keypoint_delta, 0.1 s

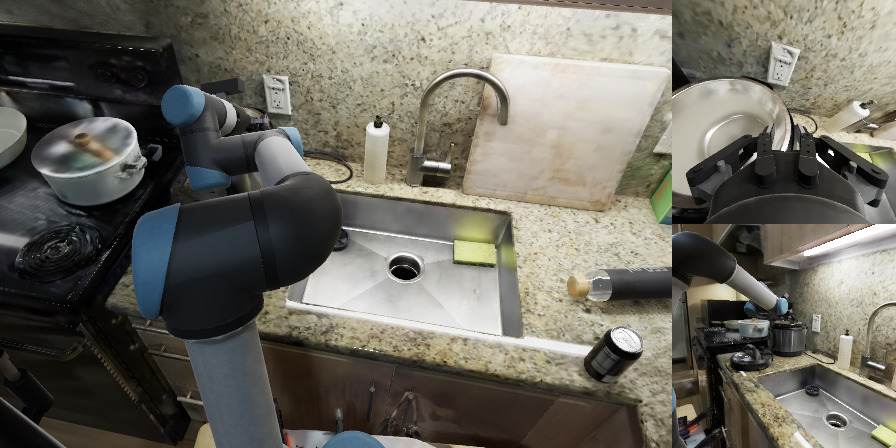R -195 623 920, 31 65 69, 95 -26 -18, 35. Camera 849, 0 72 69, 100 1 0

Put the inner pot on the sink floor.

R508517515500499500500499500
